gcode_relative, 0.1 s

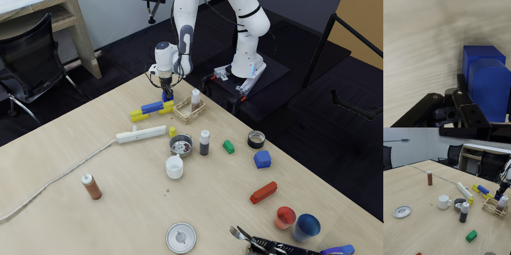R 428 -199 25, 0 1 -100, 22 98 1, 32. Camera 1091 795 1122, -42 -49 -76, -76 65 0

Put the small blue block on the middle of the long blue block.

G91 G1 X0.0 Y0.0 Z0.0 A0.0 B0.0 C0.0 S0.1
